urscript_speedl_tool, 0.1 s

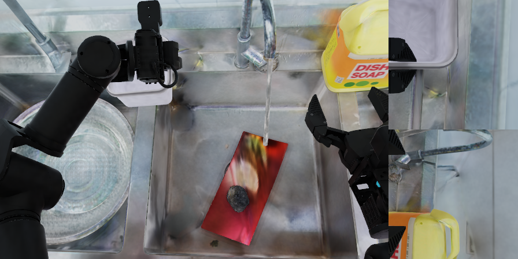R 240 619 320, -11 25 96, 99 1 11, 108. L -132 767 487, -1 91 41, 100 0 2, 12. Camera 868, -8 93 36, 100 9 0

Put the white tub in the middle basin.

speedl(in_tool([0.000, 0.000, 0.000, 0.00, 0.00, 0.00]), a=5) # right
rq_move(0) # right
speedl(in_tool([-0.025, 0.073, -0.117, -0.05, -0.03, 0.04]), a=5) # left
rq_move(255) # left
